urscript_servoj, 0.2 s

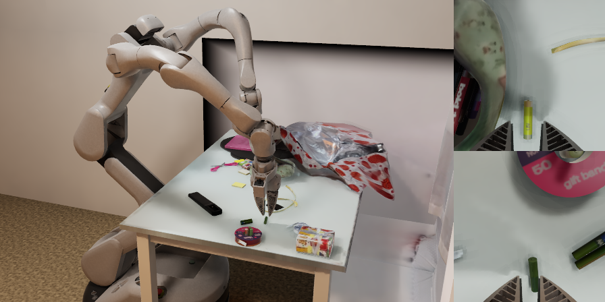R joints 53 -26 -157 -59 -113 -9 -51, 579 -223 48, -1 28 -96, -100 -6 0, 15. L joints -72 0 157 -106 149 -6 26, 474 107 47, 16 7 -98, 42 -91 0, 26. Camera 975 -1732 845, -32 88 -34, 94 34 0
servoj([0.9209, -0.4498, -2.7411, -1.0284, -1.9745, -0.1531, -0.8902]) # right
rq_move(223) # right
servoj([-1.2595, 0.0072, 2.7456, -1.8549, 2.6090, -0.1041, 0.4587]) # left
rq_move(199) # left

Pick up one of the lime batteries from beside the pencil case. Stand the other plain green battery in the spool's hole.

servoj([0.9187, -0.4528, -2.7451, -1.0319, -1.9796, -0.1588, -0.8871]) # right
rq_move(224) # right
rq_move(197) # left
